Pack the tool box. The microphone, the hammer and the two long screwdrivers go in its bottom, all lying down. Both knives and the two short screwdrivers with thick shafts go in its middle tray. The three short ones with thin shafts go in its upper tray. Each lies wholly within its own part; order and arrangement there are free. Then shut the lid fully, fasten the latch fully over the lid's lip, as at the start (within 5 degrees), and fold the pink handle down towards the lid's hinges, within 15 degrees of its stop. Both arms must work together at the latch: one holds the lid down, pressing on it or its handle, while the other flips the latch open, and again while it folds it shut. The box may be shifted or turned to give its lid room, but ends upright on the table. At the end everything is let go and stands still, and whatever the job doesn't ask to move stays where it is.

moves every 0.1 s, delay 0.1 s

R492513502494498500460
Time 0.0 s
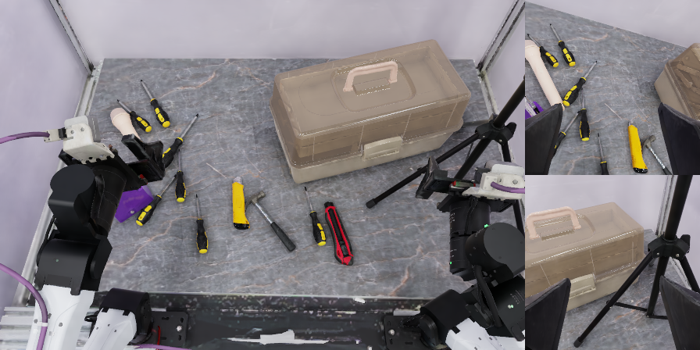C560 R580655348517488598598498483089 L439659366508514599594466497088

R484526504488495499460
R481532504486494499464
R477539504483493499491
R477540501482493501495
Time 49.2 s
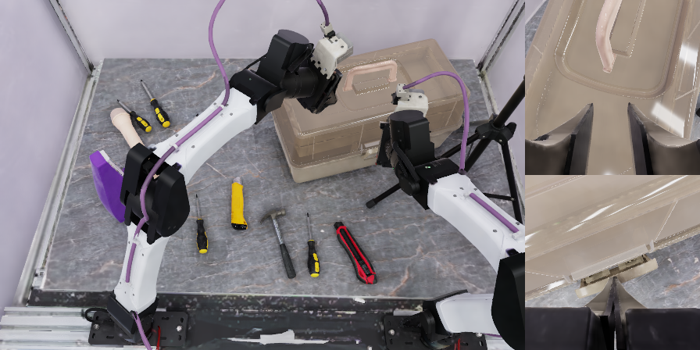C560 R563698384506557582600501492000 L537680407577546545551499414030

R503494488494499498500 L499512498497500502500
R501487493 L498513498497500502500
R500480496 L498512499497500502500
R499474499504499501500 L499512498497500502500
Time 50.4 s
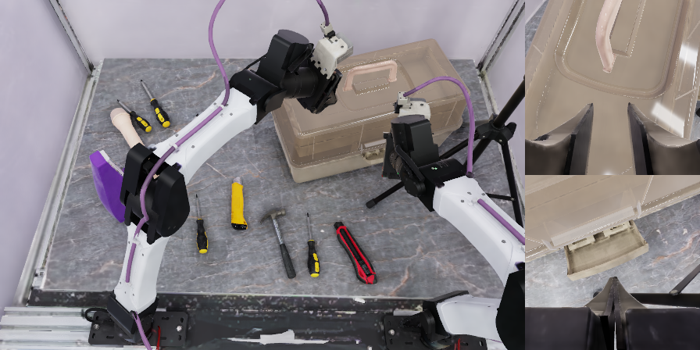C560 R565699377508566575600497492000 L537680406577546545551499414030

R497485505504499501500 L499512499498500502500
R498494502 L499512499497500502500
L498512499497500502500
R499504499 L498512499497500502500
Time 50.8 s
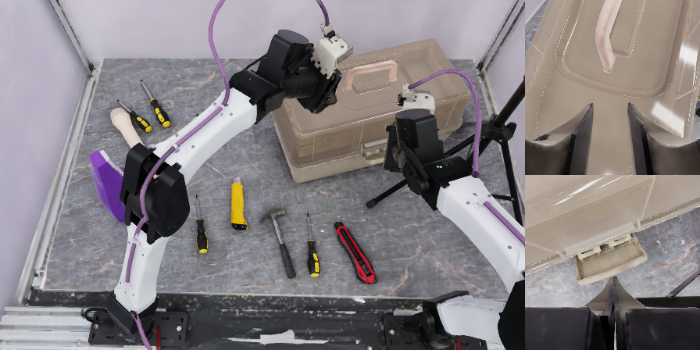C560 R565694379507562579600499492000 L537680406577546545551499414030

R499504499 L499512499497500502500
R499503499 L499512499497500502500
R499503499 L498512499497500502500
R499503499 L499512498497500502500
R499503500 L499512499497500502500
R500503500 L499512499497500502500
R500503500 L498512499498500502500
R499503500 L498512499497500502500
R497488486501501502500 L496499497497500502506
R495473472502503504500 L493486495497500502506
R490467463506506511500 L492472494498500502505
R489463462511511517500 L492459495
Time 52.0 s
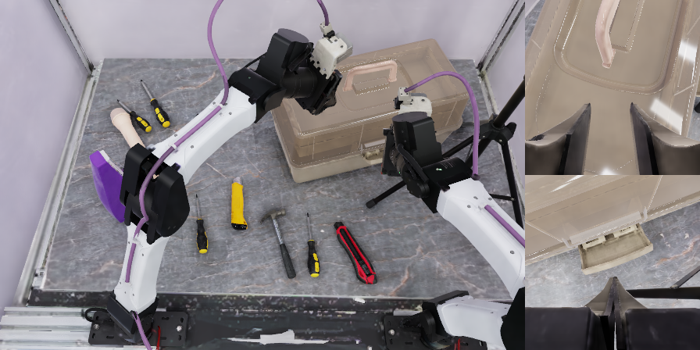C560 R562692374504563578600500495000 L535680405575550543551498414035

R489474469512516522500 L499455503505505491500
R489491475510518523500 L509450514511508482500
R489508483507518524500 L517447522517512473500
R487512490508519524500 L521443525520514468500
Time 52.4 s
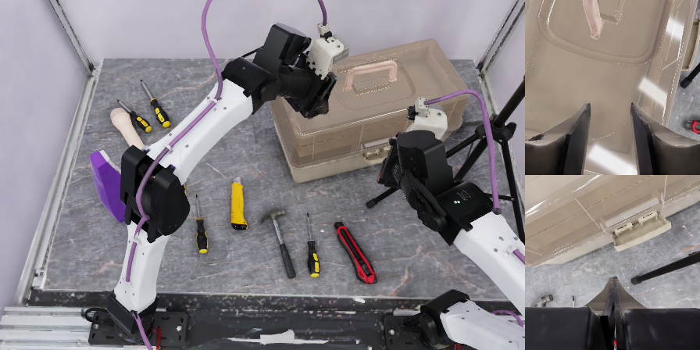C560 R556682365498552585598519490000 L531681400574557535549491413036

R486506496511519526500 L524440524522515465500
R485500499514519528500 L525437522523516464500
R488495498516519530500 L528438520523515466500
R490493497516519530500 L530439519523514467500
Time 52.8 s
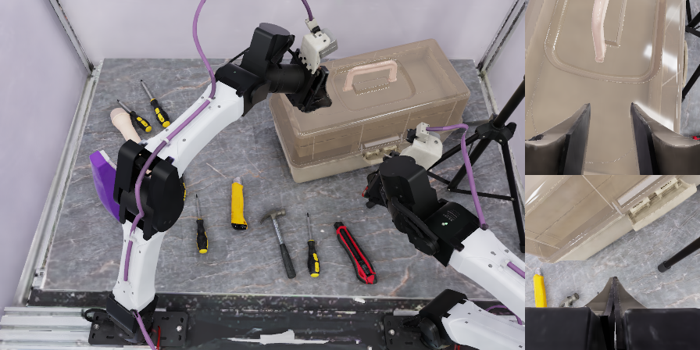C560 R549687361498548588590539481000 L535679404587541529538485409036

R492491495516518531500 L533443519522511472500
R494490494516518531500 L534451518521509477500
R497491493515518531500 L532456517520506482500
R498491493515518531500 L532456515519504484500
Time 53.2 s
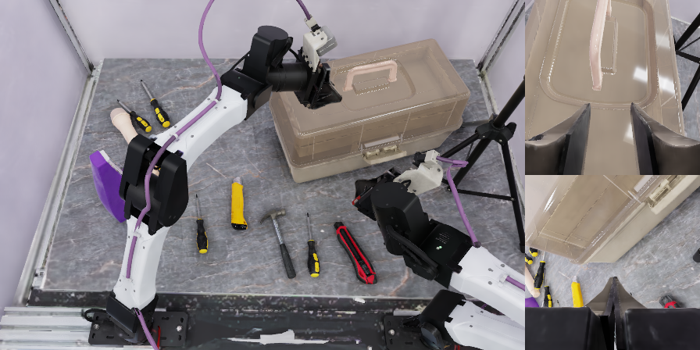C560 R544687357496536593576561479000 L541678407593527524529482406036

R499492493515518532500 L532460516518503486500
R500493493514517531500 L533462513517502487500
R504493496511515525500 L527461512516502487500
R506492497510514523500 L524462512516501488500
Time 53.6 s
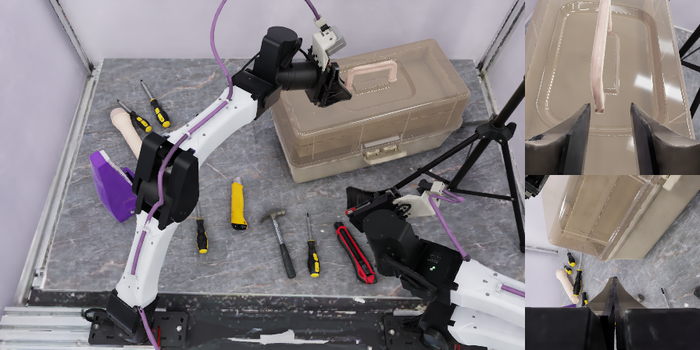C560 R540688353497525597557580481000 L547680409595524522527484405036

R507492497509513521500 L521462513515500488500
R507496495508511519500 L521463513515500489500
R507498496507510516500 L520464512514500489500
R508499497506510515500 L517463510514500489500
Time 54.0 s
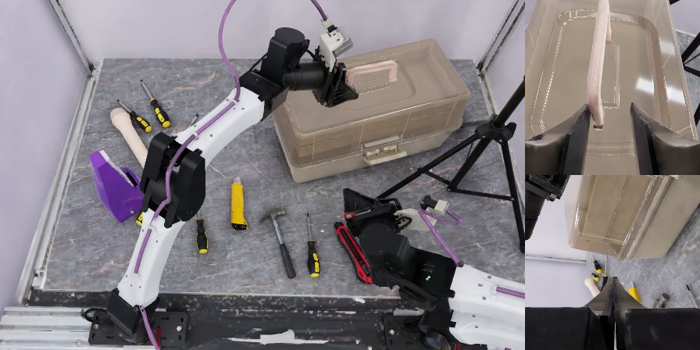C560 R539686351500517598542590484000 L551680410595522523526485405036

R508499496506510515500 L514463509513501489500
R508501494506509516500 L514463509514501489500
R508501493506509516500 L514463509514501489500
R509502496505508512500 L513463509514501489500
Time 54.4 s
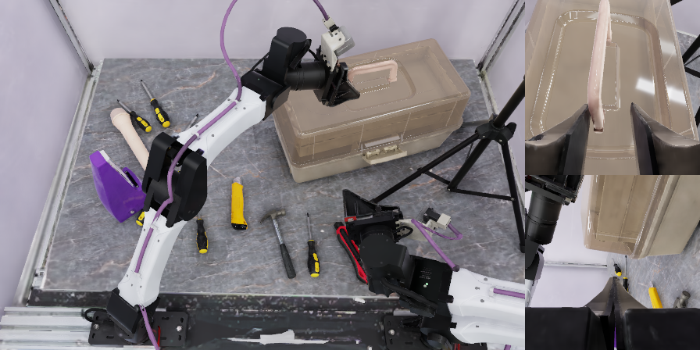C560 R538684349502512599528595488000 L551680410595523523526485405036

R510501499503508508500 L513463509514501489500
R510503501502507504500 L513463508514501489500
R510504501501506502500 L511464506514501490500
R508505500501504501500 L509464505513501490500
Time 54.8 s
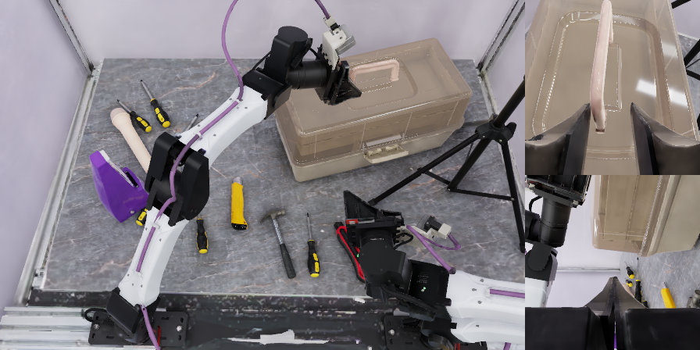C560 R538683348504509599520598490000 L552680412595522523526485405036

R508505500501504501500 L508465504513501491500
R507505500 L508466504513501491500
R504504500 L507468503512501492500
R502501500 L505472502510501493500
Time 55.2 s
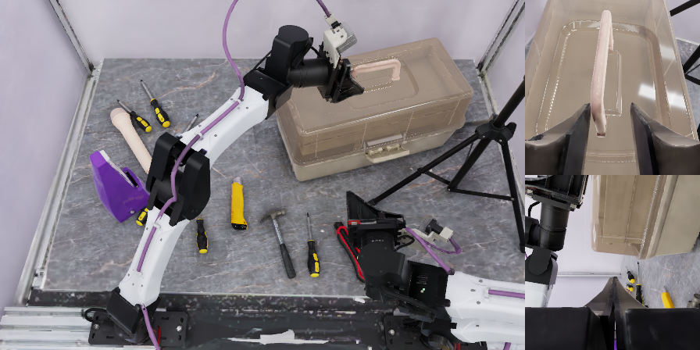C560 R540684348507508599519598490000 L554677412596517523525488404036

L499482504506500495500
L494490506503499498500
L493495505
L495499502
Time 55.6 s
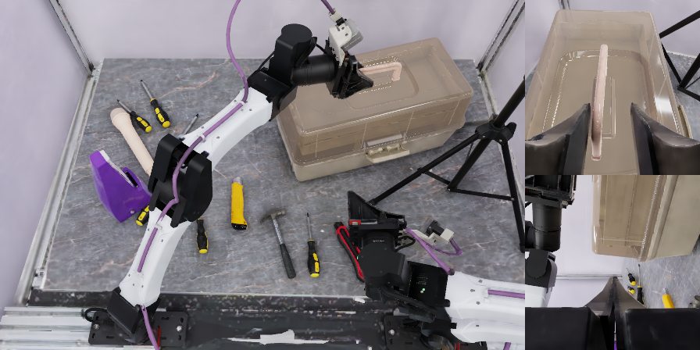C560 R541684348508508599518598491000 L557671411597510523524494403036

L495499501
L495499501
L495499501
L495500501
L497499500
L499499499
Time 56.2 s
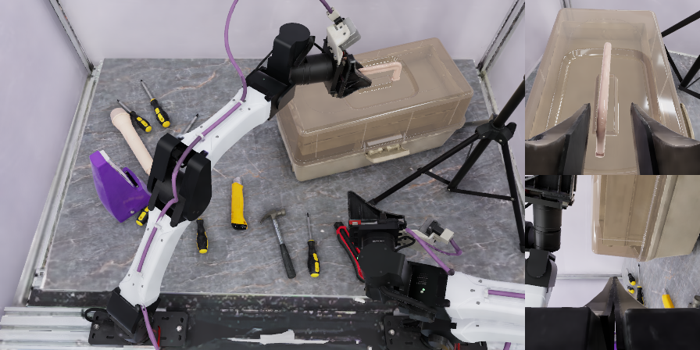C560 R541684348508508599518598491000 L556672412597511523524494403036

L500498498
L500496498
L501496498
L501495498
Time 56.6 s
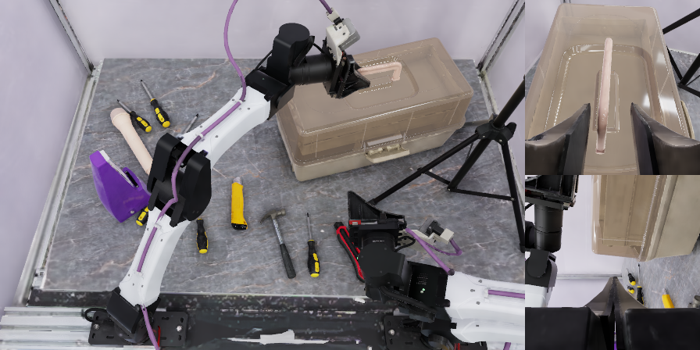C560 R541684348508508599518598491000 L555673412597512523524493403036

L500495499
R500501500499499499532 L500495499501500499465
R500501500499499499532 L501495499501500499465
R499501500499499499527 L500495499501500499476
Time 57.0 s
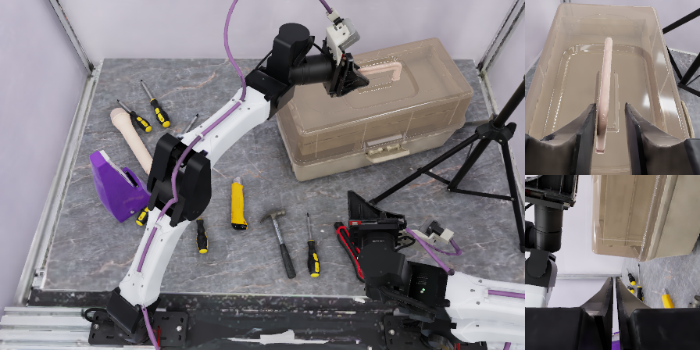C560 R541685348508508599518598490017 L555672412597512523524493403017

L502496497499500499493
L500496499500499499493
L501497499500499499493
R500498501 L500497499
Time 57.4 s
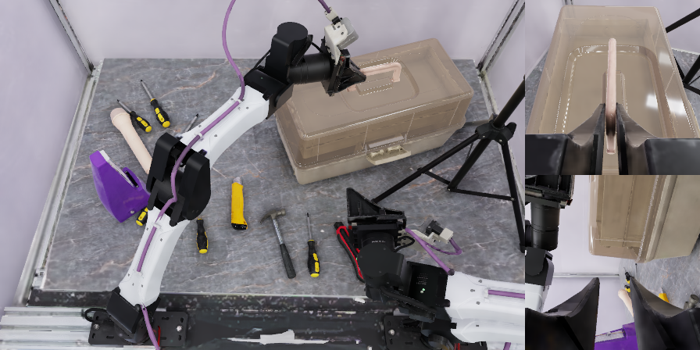C560 R540685348508509599520597490031 L555672413597512523524494403008

R500498501 L500497499
R500497501 L500497499
R501497501 L500497499
R501497501 L500497499
